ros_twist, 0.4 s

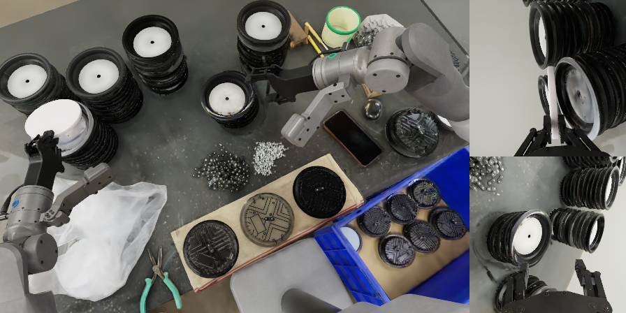R 556 -25 236, 50 55 -67, 45 49 74, 63. L 641 411 219, 92 -20 -33, -33 7 -94, 10. Camera 267 159 790, 30 -12 -95, -41 -91 -1

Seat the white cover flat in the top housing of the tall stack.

right_twist: {linear: {x: 0.000, y: 0.000, z: 0.000}, angular: {x: 0.00, y: 0.00, z: 0.00}}
right_gripper: {position: 0.062}
left_twist: {linear: {x: -0.008, y: 0.001, z: -0.012}, angular: {x: 0.00, y: 0.00, z: 0.00}}
left_gripper: {position: 0.000}
